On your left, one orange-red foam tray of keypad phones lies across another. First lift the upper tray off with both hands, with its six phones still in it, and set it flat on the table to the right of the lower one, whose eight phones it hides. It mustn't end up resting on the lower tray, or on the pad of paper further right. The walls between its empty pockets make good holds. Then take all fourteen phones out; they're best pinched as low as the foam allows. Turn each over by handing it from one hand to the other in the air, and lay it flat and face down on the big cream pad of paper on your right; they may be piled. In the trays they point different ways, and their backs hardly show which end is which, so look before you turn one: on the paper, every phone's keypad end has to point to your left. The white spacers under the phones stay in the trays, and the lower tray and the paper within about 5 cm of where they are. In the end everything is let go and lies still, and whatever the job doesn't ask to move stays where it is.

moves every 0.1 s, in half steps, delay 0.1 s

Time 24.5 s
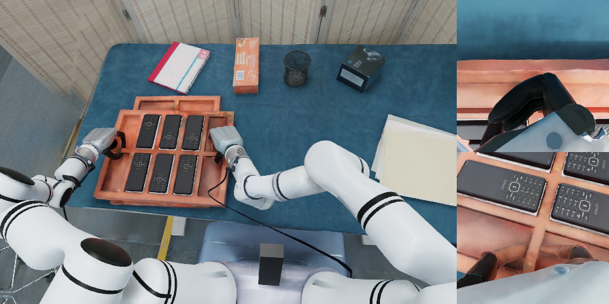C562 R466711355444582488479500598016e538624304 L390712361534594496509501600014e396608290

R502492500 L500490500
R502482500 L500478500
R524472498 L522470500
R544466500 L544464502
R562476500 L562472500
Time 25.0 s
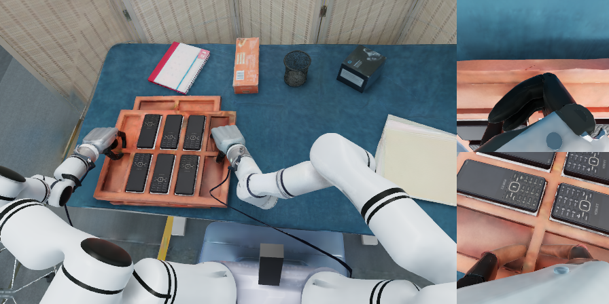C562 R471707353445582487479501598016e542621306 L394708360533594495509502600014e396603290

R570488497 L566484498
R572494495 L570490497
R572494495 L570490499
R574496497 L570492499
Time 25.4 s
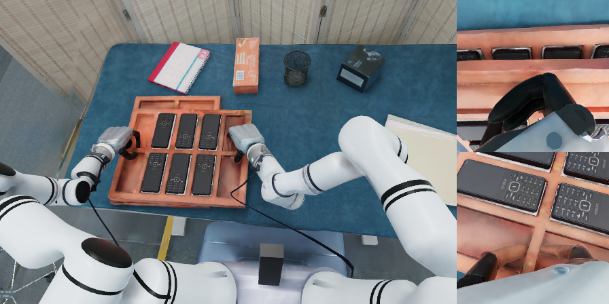C562 R485705352445582487478501598016e554617310 L408706358533594495510502600014e396599292

R574498497 L570494499
R574498495e553484503 L570494499
R574498495 L570494497
R574498495 L570494497
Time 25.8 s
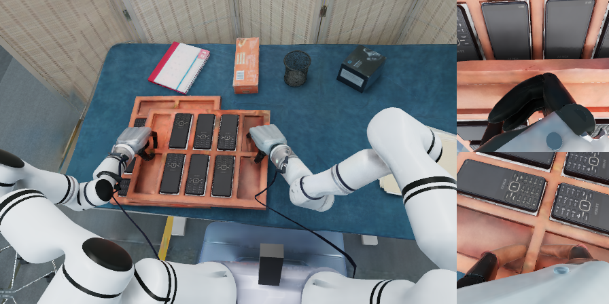C562 R500705350444582487478501598016e565615311 L423706357533594495510502600014e399600296

R574498495 L572496497
R574498493 L572496497
R574498493 L570494497
R574498495 L570494497
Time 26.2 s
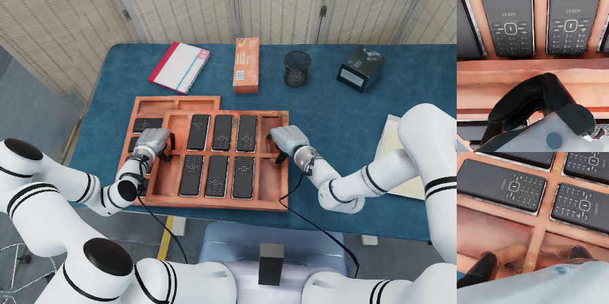C562 R514705348445582487478501598016e577612309 L438706355533594495510502600014e404604301

R574498495 L572496497
R574500493 L572496497
R574500493 L572496497
R574498493 L570496497
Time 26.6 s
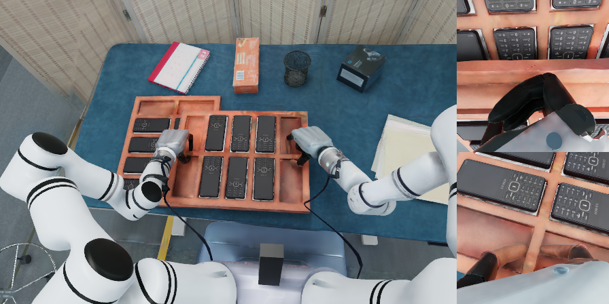C562 R529705347445582487478500598016e587610305 L452706353533594495509502600014e411609307

R574498493 L570496495
R573500491 L572496495
R573500491 L572496497
R574500493 L572496497
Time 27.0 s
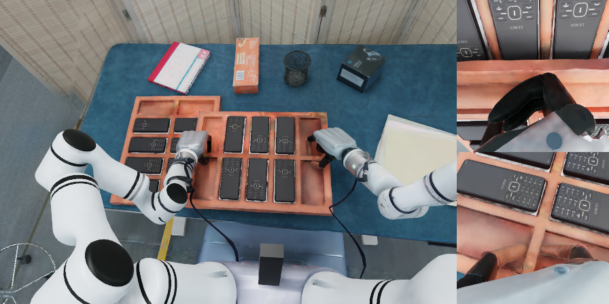C562 R544705345444582487479501598016e597607300 L467706351533594495509502600014e421616311

R574504493 L570500497
R574510493 L570506497
R544508496 L542504500
R534518497 L530514499
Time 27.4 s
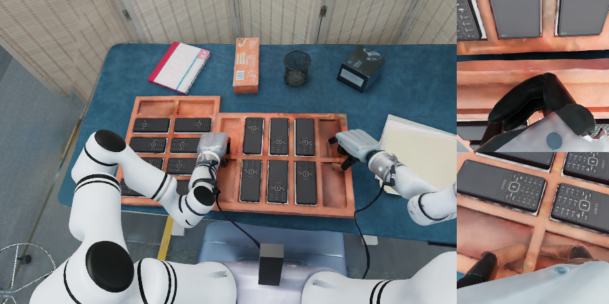C562 R556707344445582487479501598016e603607296 L480708350534594495510502600014e431622313

R532526497 L528522503
R530524495 L526520499
R516524498 L514520503
R510526499 L507520505
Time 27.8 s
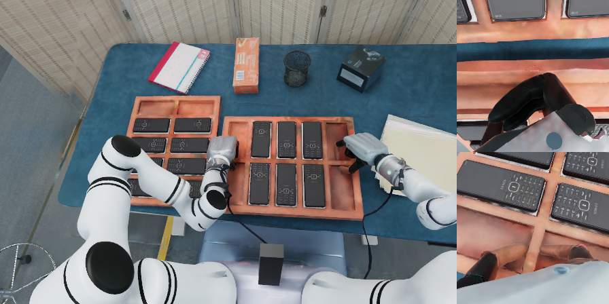C562 R561711344444582488479500598016e604610294 L484713349534594495509502600014e436626312

R506526497 L504520504
R504518498 L502514504
R502514500 L501510506
R502514500 L501508506
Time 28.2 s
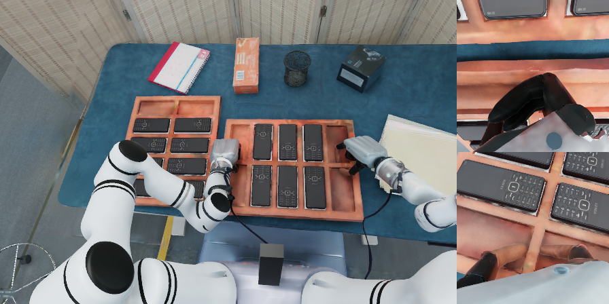C562 R562715343444582488479500598016e603614293 L485717349534594495509502600014e437629311

R502514498 L500510504
R502512498 L500510504
R500512500 L500508504
R500510500 L498506504
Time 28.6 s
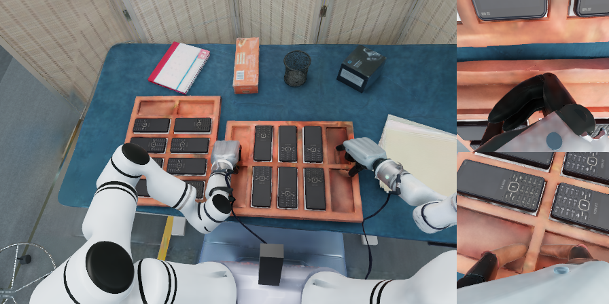C562 R562718343444582488479500598016e603616293 L485719349534594495509502600014e438630311

R502506498 L498502504
L501498506
L500496504
L498496504
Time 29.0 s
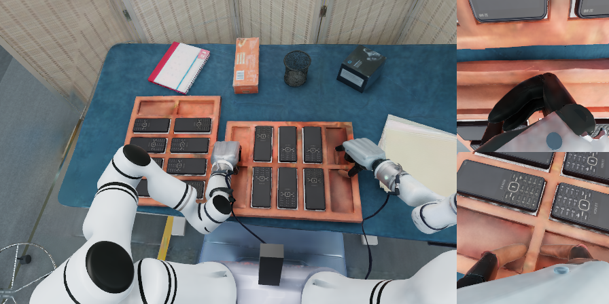C562 R562719343444582488478500598016e603617293 L485720349534594495509502600014e438631310

L498498504
L499496506
L498496504
L498498504
R500500500500500500514 L498498504502498500514
R500500500500500500509 L500498504502500500511
L498498502502500500507
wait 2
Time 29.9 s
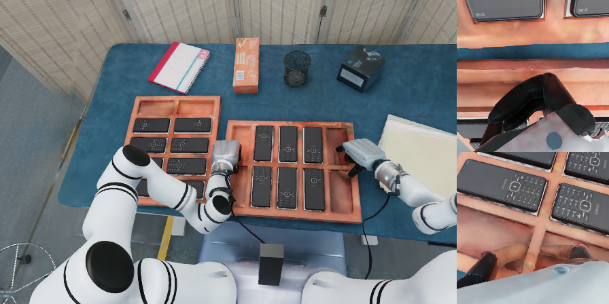C562 R562719343445582487478500598017e603617293 L485719350534594497509500600015e438631310

hold
R500496502500500500510 L500498498498500500512
R500494500500500500510 L500496498498500500512
R500490500500500500540 L502488498498500500540
R498488500500500500540 L506482495498500500540
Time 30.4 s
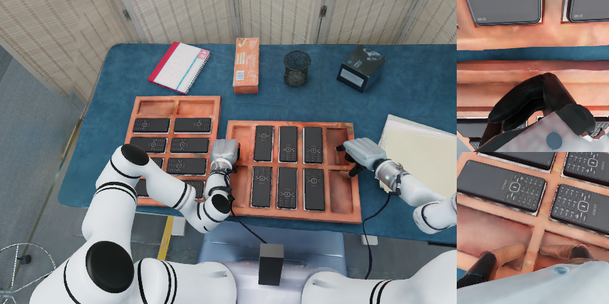C562 R562718343445583487478500597038e603615293 L484718350534594497508501600041e437629311

R500476502500502500529 L499462494500500500523
R500468502500504500515 L493448489500500500508
R503462506500506502508 L468456481
R503460508498508502500 L449472471
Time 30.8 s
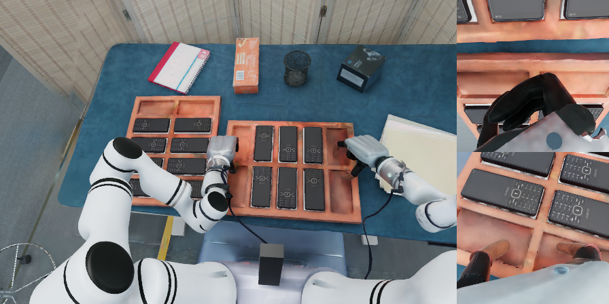C562 R562712343444582489480500598065e604611293 L482709349534594498508500600061e433626312

R507462509500506500500 L443482467498500504500
R507464511500506500500 L445490467
R509466511500510500500 L444498465498498502500
R510466515500510500500 L438504462498498504500
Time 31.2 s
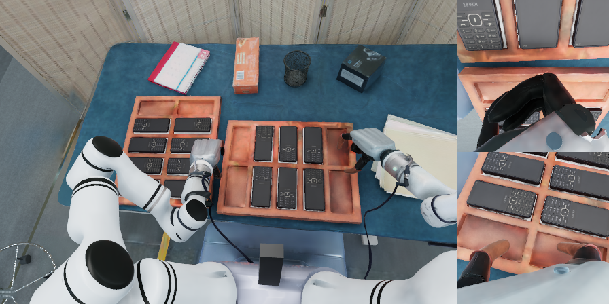C562 R564704346444583492486499599065e605604294 L469706342532595498507500600061e425623310

R510466515498510502500 L442504461
R512468519498510500500 L440506462498500504500
R512470517500508500500 L440504464498498504500
R505482510 L468502477
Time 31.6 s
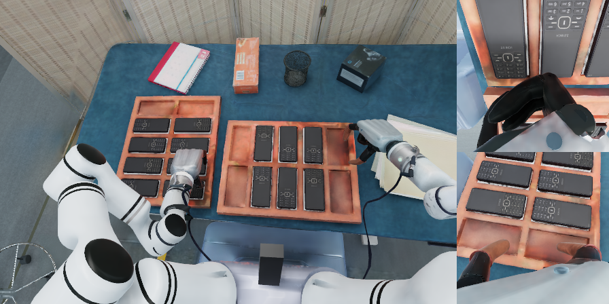C562 R567697350444583496492499600065e605597294 L457706336529596498506500600061e418622306

R507486507498506500500 L472506479
R507482509498508500500 L469508475498500502500
R505482512 L467510475
R505486508500504500500 L480510482
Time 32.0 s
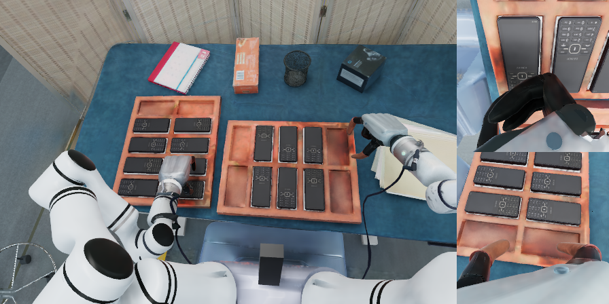C562 R568694352444583498496499600065e605594294 L450707332527596499505500600061e413622303

R505490506498506500500 L482514484
R502490504498506502500 L483516486498500502500
R500492502 L489512489
R502496502500504500500 L497512490
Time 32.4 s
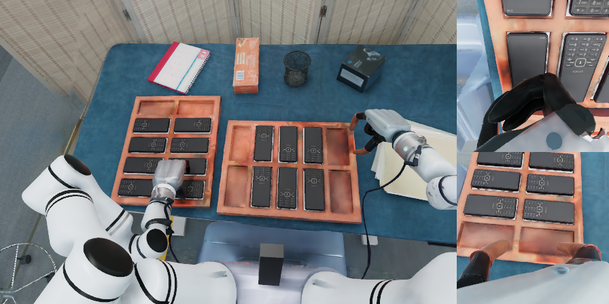C562 R569692353443582500499499600065e605592294 L446709330526597499504500600061e412622302

R502496504500506500500 L501516492
R500494504 L503518492
R498494502498504500500 L503516492
R500496502 L503514494
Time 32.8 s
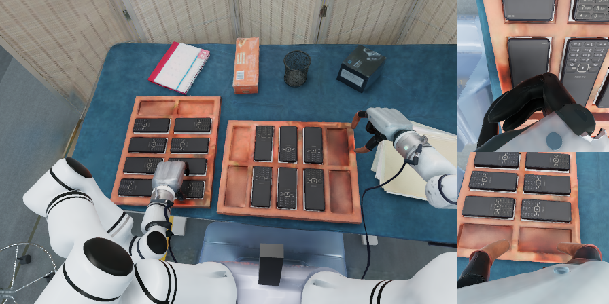C562 R570691354444583502503499600065e604591294 L445711330526597499504500600061e412624301

R498496500 L503512494
L505510493
L505506493
R498502498 L505504493
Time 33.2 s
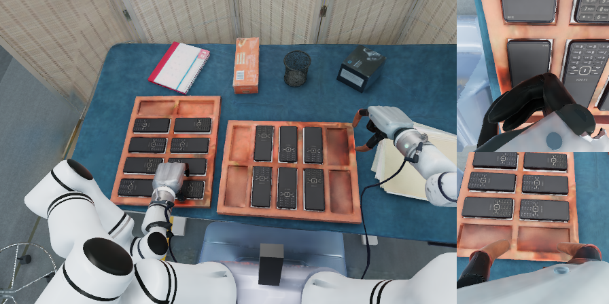C562 R570690354444583502503499600065e604590294 L445712330526597499504500600061e412624300

L505504493
L503504494
L504504496
hold
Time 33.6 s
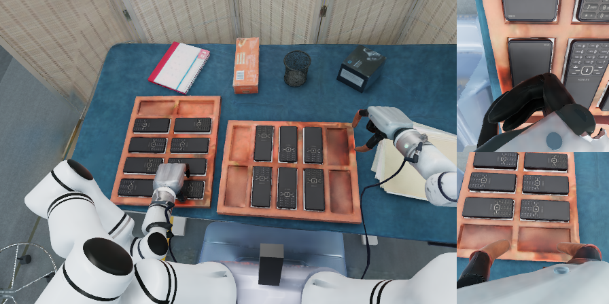C562 R570690354444583502503500600065e604590294 L446713329526596498505500600061e412625300

hold
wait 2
R496500498500502502500 L500510500
R492500499500502504500 L498520498
R484498500499502508500 L498518498500498500496
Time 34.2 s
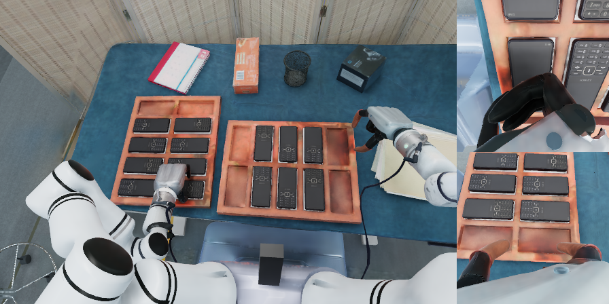C562 R569690354442582502504500600065e604590294 L446715329527596498505501600061e412625300

R478496498497502512500 L500510498
R474496497497502514500 L500502500500500500471
R474496497497502514500 L498500500502500500472
R474496497497502512500 L498500500502500500485
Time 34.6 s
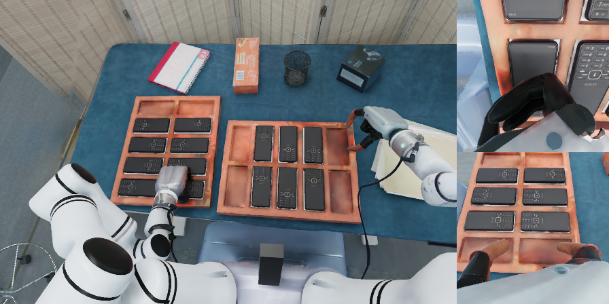C562 R564689354435576502506502600065e604591294 L446716329527596498504501600054e412627299

R474496497497502512500 L498500500500500502485
R474496497495504515500 L498490502500500500485
R474498497495504515500 L498480500
R474496497497502514500 L509462507503500494490
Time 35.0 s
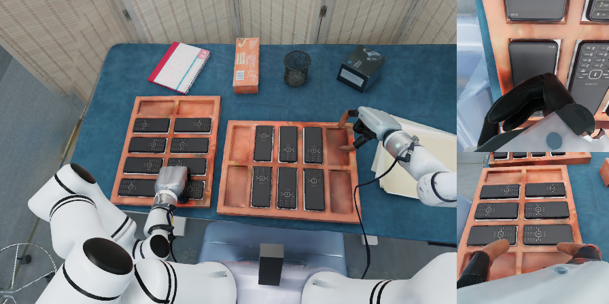C562 R558688353427569502508505600065e605592294 L446714328527596498504501600054e412626300

R474496497497502514500 L523448512507500487490
R474496497497502512500 L540448520508498481490
R472498497497502510500 L550454523508498477490
R472498497497502508500 L555458525508500477490
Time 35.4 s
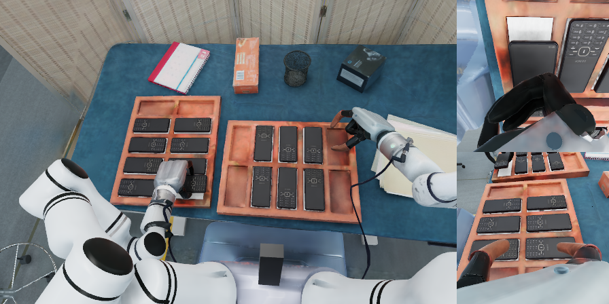C562 R553687353421562502509508599065e605594294 L453705331539592502503497600054e410622300

R472496497497502510500 L555464525507502473490
R472494499499502514500 L561468524507502467490
R474494499497502514500 L559470524505502465490
R476496498497502514500 L559472524503502466490
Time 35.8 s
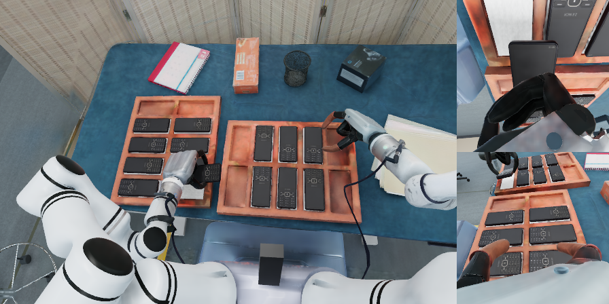C562 R547686352416554502509512599065e604596295 L466698336559580505502492600054e409620301

R474494499497502514500 L557472525501504466490
R474498497497502512500 L559470524501506466490
R474496499497502512500 L557470525499506466490
R474496499497504514500 L561470524497506466490
